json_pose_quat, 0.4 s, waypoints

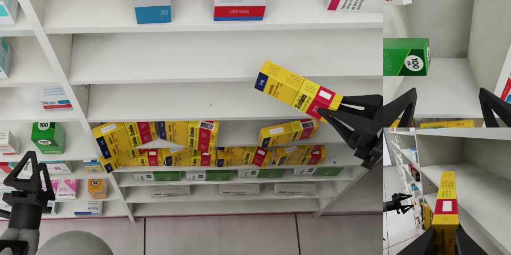R 310 -135 194, 51 86 -6, 86 -51 1, 16. L 341 369 -89, 100 -9 1, -1 1 100, 70. Camera 16 70 810, 40 -1 -92, -3 -100 0
{"right": {"position": [0.310, -0.135, 0.194], "rotation": [0.337, -0.632, -0.361, -0.598], "gripper": 0.016}, "left": {"position": [0.341, 0.369, -0.089], "rotation": [0.525, 0.519, 0.476, 0.478], "gripper": 0.070}}

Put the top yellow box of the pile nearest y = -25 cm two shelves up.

{"right": {"position": [0.310, -0.136, 0.191], "rotation": [0.336, -0.636, -0.361, -0.594], "gripper": 0.010}, "left": {"gripper": 0.069}}
